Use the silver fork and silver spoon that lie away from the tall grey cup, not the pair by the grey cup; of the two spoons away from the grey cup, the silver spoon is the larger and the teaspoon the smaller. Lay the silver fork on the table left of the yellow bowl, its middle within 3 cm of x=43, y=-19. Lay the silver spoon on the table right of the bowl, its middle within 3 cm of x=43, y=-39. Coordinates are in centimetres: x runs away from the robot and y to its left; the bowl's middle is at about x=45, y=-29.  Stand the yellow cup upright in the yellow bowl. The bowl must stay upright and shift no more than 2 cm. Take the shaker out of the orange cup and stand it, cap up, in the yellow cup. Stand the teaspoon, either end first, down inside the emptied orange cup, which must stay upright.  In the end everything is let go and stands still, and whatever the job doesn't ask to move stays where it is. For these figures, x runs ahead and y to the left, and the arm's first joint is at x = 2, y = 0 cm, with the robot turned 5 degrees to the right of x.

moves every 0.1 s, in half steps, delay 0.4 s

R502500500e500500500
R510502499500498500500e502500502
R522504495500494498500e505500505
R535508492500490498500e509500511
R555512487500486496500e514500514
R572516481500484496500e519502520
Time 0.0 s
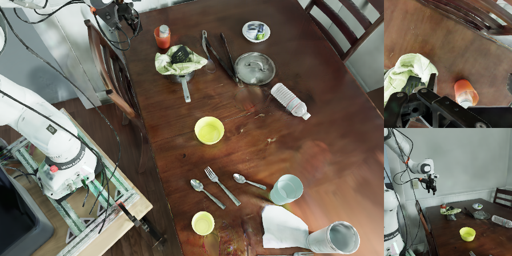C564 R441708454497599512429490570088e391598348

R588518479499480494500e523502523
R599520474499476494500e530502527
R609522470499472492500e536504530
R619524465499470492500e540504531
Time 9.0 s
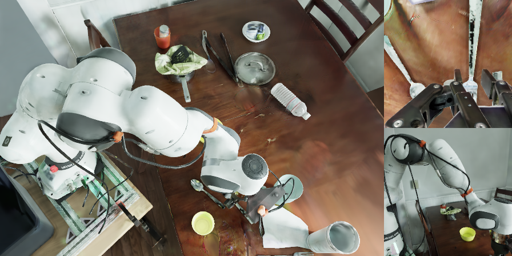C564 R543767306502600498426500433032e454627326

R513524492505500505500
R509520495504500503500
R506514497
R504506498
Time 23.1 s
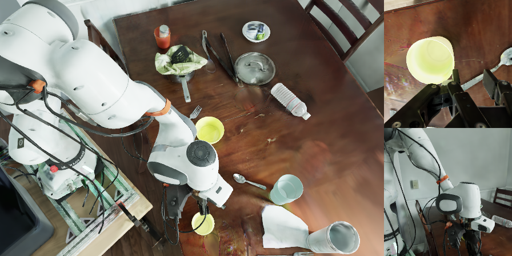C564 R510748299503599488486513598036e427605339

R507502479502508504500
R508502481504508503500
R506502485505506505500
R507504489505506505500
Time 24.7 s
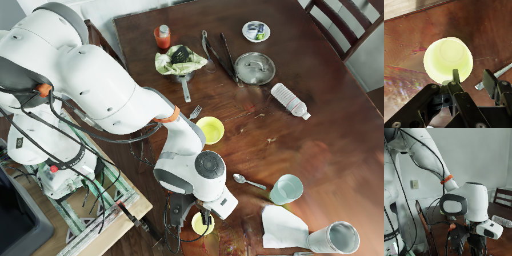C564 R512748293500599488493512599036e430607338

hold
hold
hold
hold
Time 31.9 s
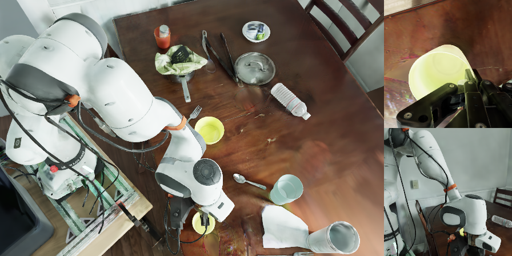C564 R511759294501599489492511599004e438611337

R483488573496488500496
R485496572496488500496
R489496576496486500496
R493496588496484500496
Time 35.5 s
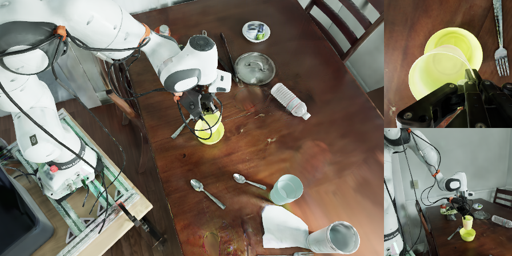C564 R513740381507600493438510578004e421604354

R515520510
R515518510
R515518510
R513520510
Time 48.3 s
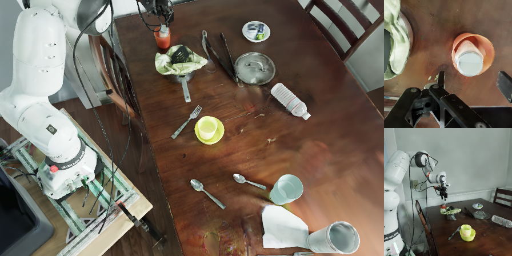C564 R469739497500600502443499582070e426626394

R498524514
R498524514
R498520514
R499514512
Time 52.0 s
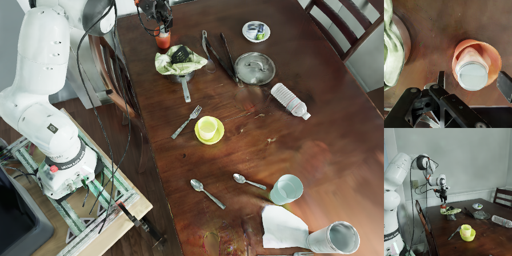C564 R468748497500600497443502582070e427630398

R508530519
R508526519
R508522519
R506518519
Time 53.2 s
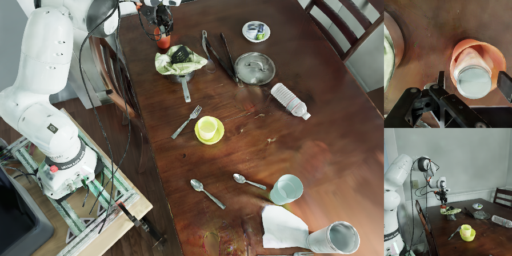C564 R468754498500600499443500582070e428633400

hold
R500500496
R500500496
R498500496
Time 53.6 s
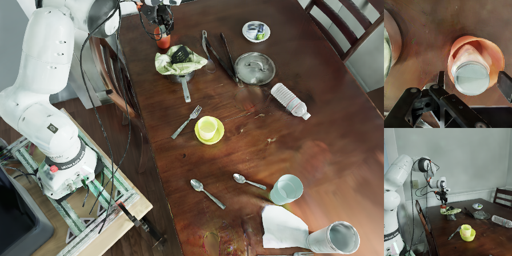C564 R469754499500600500443500582070e428634400

R498500496
R498500496
R498500496
R500500496
R500500496
R500500496
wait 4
R500498500500502500460
R500498500500502500460
R500498500500502500460
R500498500500502500460
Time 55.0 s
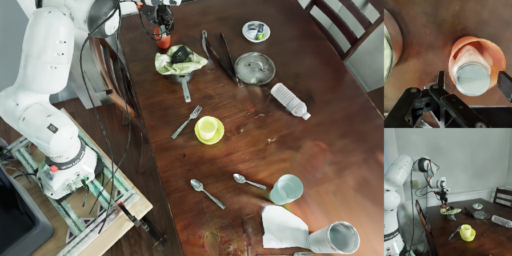C564 R469754499500600499443501582070e428634400

R498498500500502500460
R498502496500502500460
R500502496500502500460
R500502496500502500460
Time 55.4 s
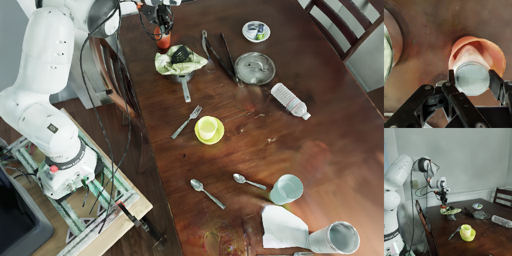C564 R469754499500600500443500582045e428634400

hold
hold
hold
hold
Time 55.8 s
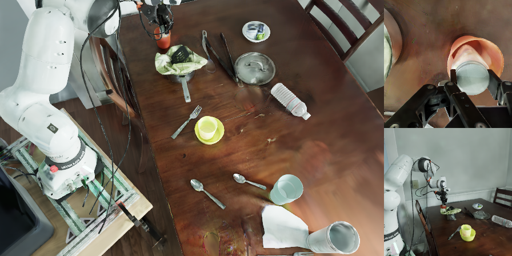C564 R469753499500600500443500582042e428634400

R498478496
R496456499
R494414499
R492374501
R492338497
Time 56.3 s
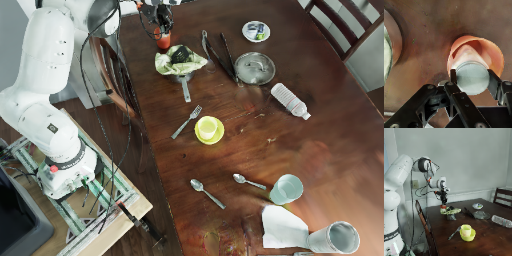C564 R469753499500600500443500582042e428634400

R489320493
R499332462502504504490
R509352430505506505490
R521396411505506505490
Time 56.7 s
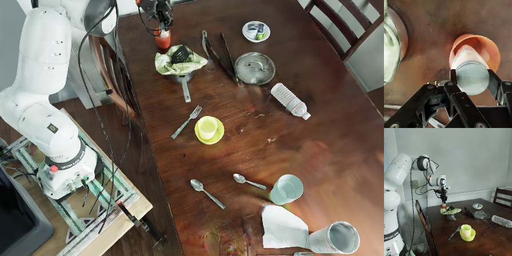C564 R470745499501600498444502583042e427630398

R525432396503504506490
R523456394503502506490
R510470420503500506490
R509476424505498505490
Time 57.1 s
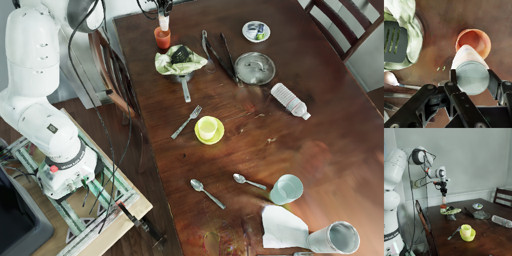C564 R472722494503600498446503584042e422621391

R511476426507498505490
R518478419508500503490
R516478436508500503490
R520480433510500501490
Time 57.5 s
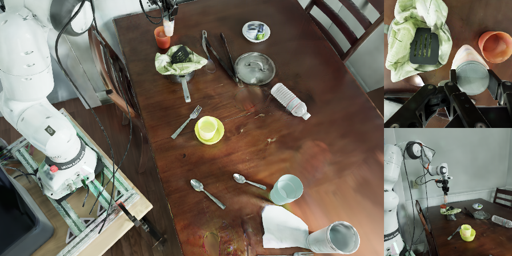C564 R477717480502600497450504586042e420613382

R520482433510498501490
R525484424510500501490
R521484439510498501490
R522484437512498501490
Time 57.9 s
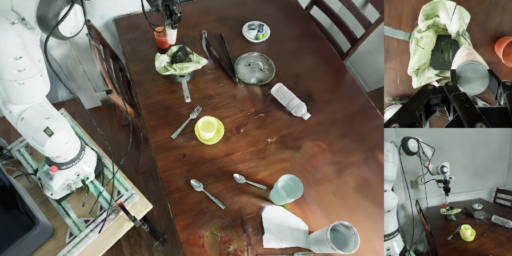C564 R481716468500600495452504587042e419610376

R522486437512498501490
R527488428512500499490
R521486443510500499490
R523488441510500499490
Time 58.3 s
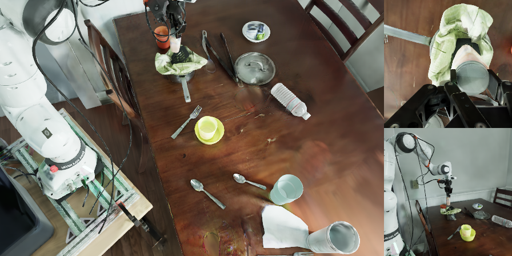C564 R486716456500600495453504588042e417607370

R525488438510500499490
R530492430512500499490
R525490444512498499490
R527492440512498499490
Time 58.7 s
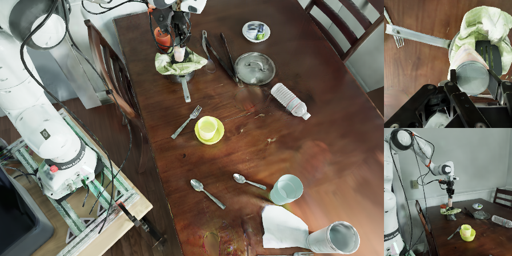C564 R490716444499600495455504589042e415605366

R527492438510500497490
R532494432510500497490
R526494446510498497490
R529494444510498497490
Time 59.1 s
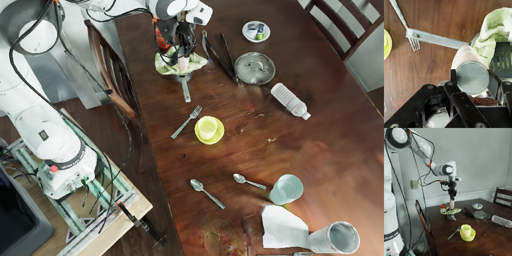C564 R494717433499600495457504590042e414603362

R531496440512500497490
R534498433512500497490
R530496446512500497490
R531498444509500495490
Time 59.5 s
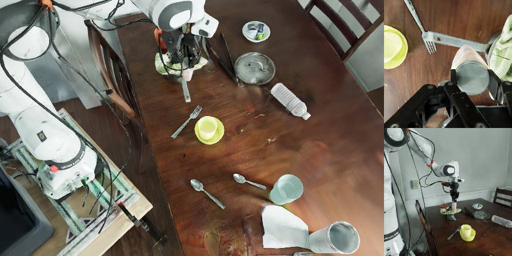C564 R498718422498600495459504591042e413602359

R533498441509500495490
R536502433509500495490
R532498446509498495490
R533498443509498495490
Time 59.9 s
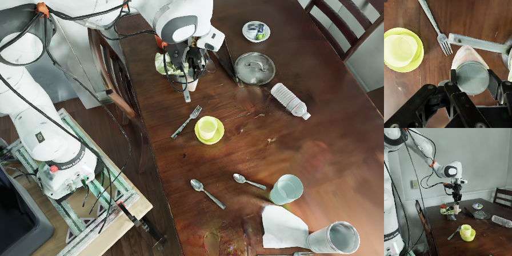C564 R503720411498600496462503592042e413602356

R535500441509498495490
R540502435509500495490
R534498451509500495490
R535500455509500495490
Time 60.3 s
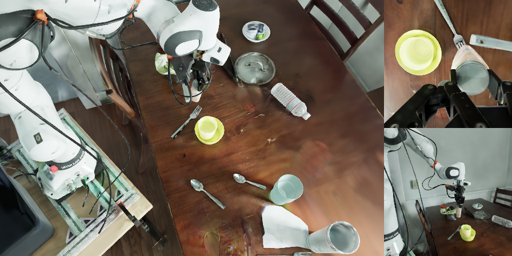C564 R507723400497600496464503593042e414602354

R532500464509498493490
R532502466507498493490
R528500480507496495490
R528500482507496495490
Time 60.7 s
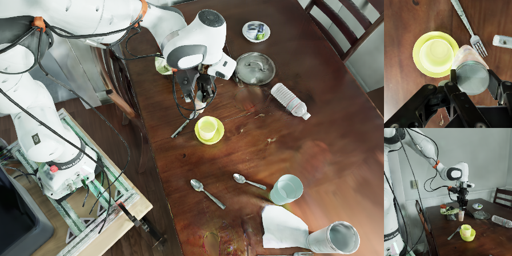C564 R511724389497600496466502594042e414602353

R529500486507496495490
R529500488507498495490
R527500493507498495490
R528500495507498493490
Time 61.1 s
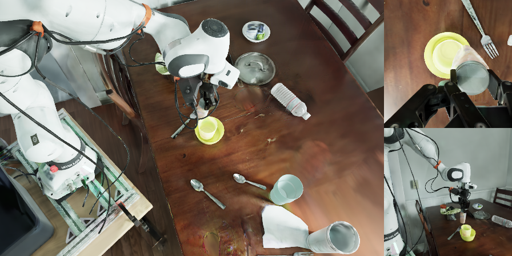C564 R513725382497600497467502594042e415601352

R528500495507496493490
R528500495507496493490
R528500495507496495490
R528500495507496495490
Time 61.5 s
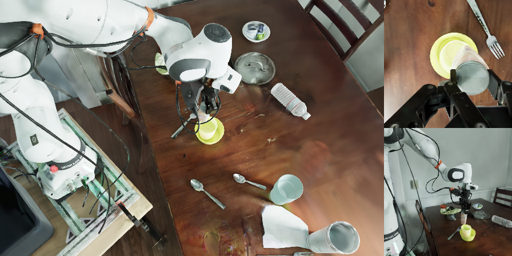C564 R514726379497600497468502595042e415602351

R526500499507496495490
R525498505507496495490
R523496509507496493490
R524496511507496493490
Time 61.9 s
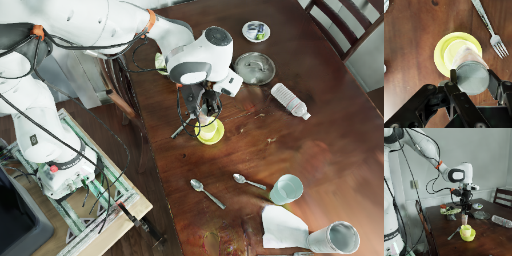C564 R515726376497600497468502595042e416602351

R524496511507496493490
R521496509505496495490
R517496508505496495490
R513498506
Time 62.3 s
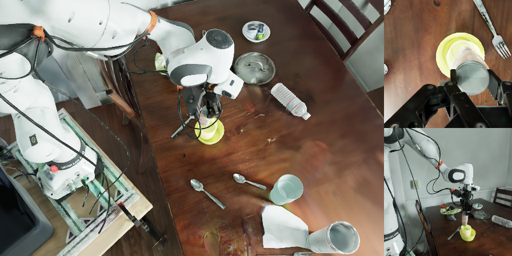C564 R515726375497600497468502595042e416602351

R509498507
R505498505
R502498504
hold
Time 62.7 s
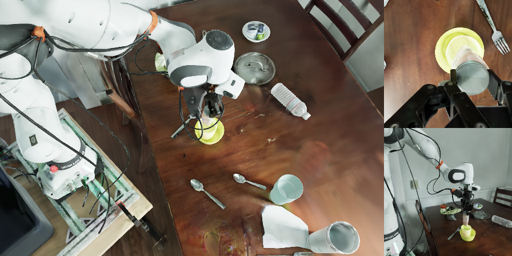C564 R517726376500600499467500594042e416602351

hold
hold
hold
hold
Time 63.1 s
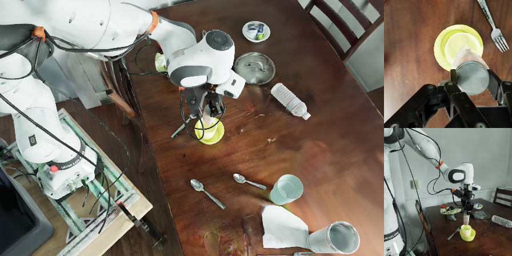C564 R518726377500600500466500594042e417602351

hold
R502530502
R504560501
R508586503
R506576501
R504578500
R500568500
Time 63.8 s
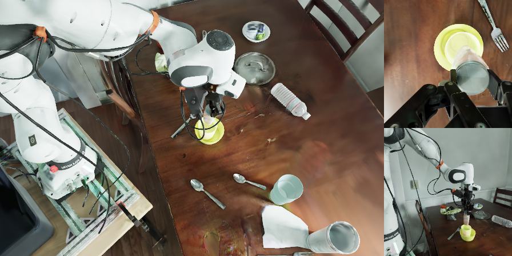C564 R518727377500600500466500594042e418602351

R500560500
R498542500
R496536499
R496530499
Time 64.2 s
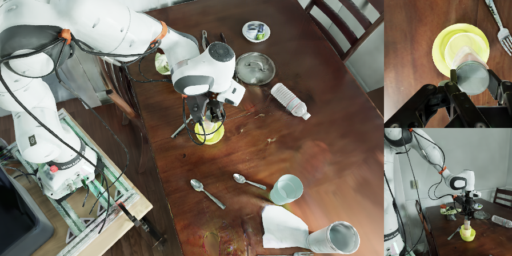C564 R519739377499600500467500594042e425605354

R496528499
R496524499
R494522499
R494520499
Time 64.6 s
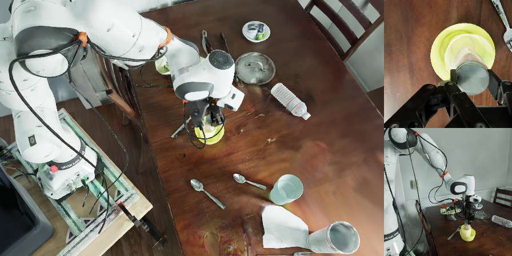C564 R520746377499600500467500594042e430608356

R494520499
R494514499
R494514499
R494514499
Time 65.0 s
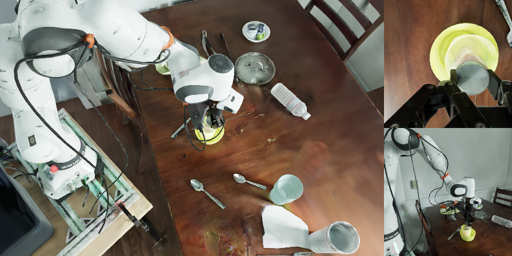C564 R520750377499600500467500594042e432609357

R494510499
R494506499
R494504499500500498523
R494504499500500498523
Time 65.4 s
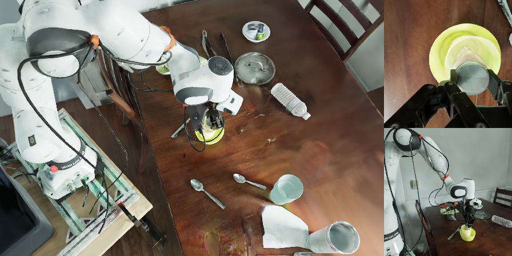C564 R520752377499600500467500594042e433610357

R494504499500500498523
R494504499500500500516
R494502499500500500507
R496500500
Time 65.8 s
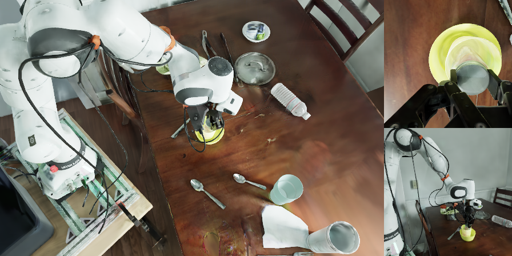C564 R520752377499600500467500594045e434610357

hold
hold
hold
hold
